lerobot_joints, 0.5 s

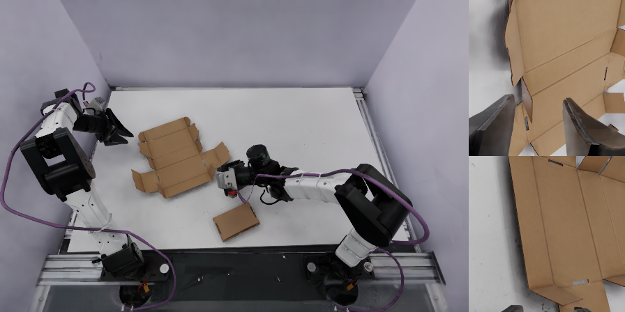R joints 45 98 46 21 -32 -57, 269 54 99, 14 89 -43, 81 15 57, 33. L joints 26 125 103 -58 39 -6, 427 397 105, 40 -50 -77, 33 -70 63, 32. Camera -110 9 862, 51 0 -86, 0 -100 0
{"right_j1.pos": 44.5, "right_j2.pos": 97.6, "right_j3.pos": 45.7, "right_j4.pos": 21.0, "right_j5.pos": -31.8, "right_j6.pos": -56.7, "right_grip.pos": 37, "left_j1.pos": 26.4, "left_j2.pos": 124.6, "left_j3.pos": 102.9, "left_j4.pos": -58.0, "left_j5.pos": 39.1, "left_j6.pos": -5.5, "left_grip.pos": 36}

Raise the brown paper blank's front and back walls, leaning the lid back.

{"right_j1.pos": 48.5, "right_j2.pos": 106.6, "right_j3.pos": 53.7, "right_j4.pos": 19.3, "right_j5.pos": -35.4, "right_j6.pos": -67.3, "right_grip.pos": 34, "left_j1.pos": 27.2, "left_j2.pos": 127.5, "left_j3.pos": 100.4, "left_j4.pos": -57.0, "left_j5.pos": 41.8, "left_j6.pos": -4.0, "left_grip.pos": 34}
